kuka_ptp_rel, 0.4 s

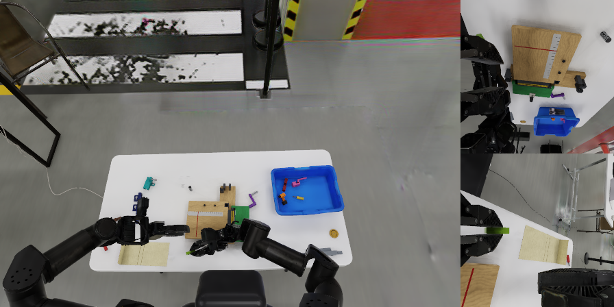R joints -36 -24 67 -99 -10 26 46, 279 160 74, -20 77 -61, 97 24 -1, 11. L joints 54 101 30 -114 141 36 0, 341 189 180, 17 -70 -69, 9 -69 72, 39. Camera 55 -30 1339, 49 2 -87, 1 -100 -2

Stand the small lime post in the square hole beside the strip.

R: PTP_REL {A1 1.38, A2 0.49, A3 -11.29, A4 21.86, A5 -15.08, A6 -29.62, A7 15.18}
R: GRIP(0.0)
L: PTP_REL {A1 -1.63, A2 -6.25, A3 -0.97, A4 -14.08, A5 5.09, A6 -18.85, A7 12.22}
L: GRIP(37.9)
